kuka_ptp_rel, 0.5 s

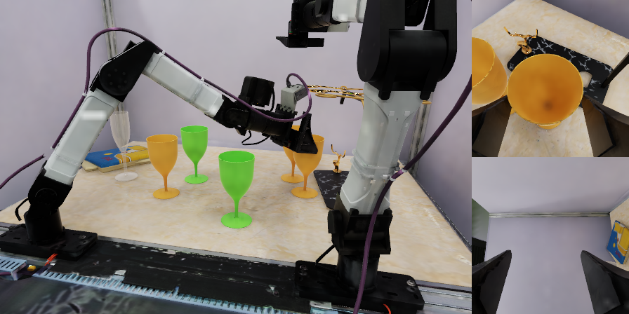R joints 15 79 85 -7 -12 89, 412 -132 472, 89 45 -1, -1 0 -100, 87. L joints -54 125 90 20 0 1, 375 -204 155, 57 -78 -26, -81 -59 1, 87. Camera -473 -203 403, 92 20 -33, 22 -98 0

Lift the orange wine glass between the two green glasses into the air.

R: PTP_REL {A1 0.00, A2 0.00, A3 0.00, A4 -0.28, A5 0.00, A6 -0.09}
L: PTP_REL {A1 -0.02, A2 3.61, A3 4.99, A4 -1.35, A5 -0.06, A6 -0.10}
L: GRIP(85.6)
